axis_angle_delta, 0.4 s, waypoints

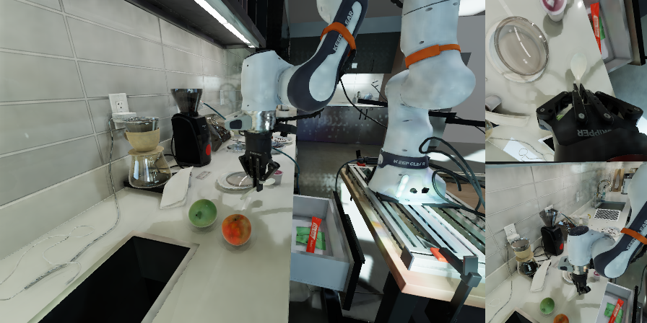R 437 200 70, -1 0 -100, -87 50 1, 10. Camera 358 720 340, 22 -91 -35, -97 -23 0

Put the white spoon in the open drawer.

position: -15.6 -8.9 0.4; rotation: 0.31 0.42 -0.85 5.8; gripper: 0.0
